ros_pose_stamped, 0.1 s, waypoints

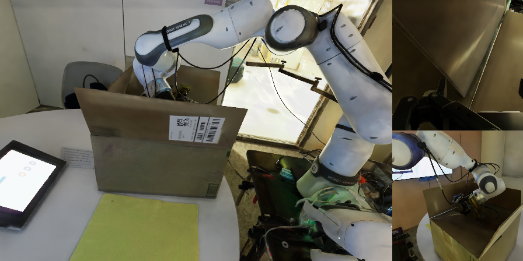R 510 -22 276, -66 58 -49, -42 25 87, 87. Camera 467 527 628, 1 -86 -52, -98 -10 15
pose: {position: {x: 0.5102, y: -0.0221, z: 0.2758}, orientation: {x: 0.390, y: -0.769, z: -0.470, w: 0.190}}
gripper: {position: 0.0866}

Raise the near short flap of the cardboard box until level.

pose: {position: {x: 0.5008, y: -0.0152, z: 0.2803}, orientation: {x: 0.361, y: -0.778, z: -0.476, w: 0.196}}
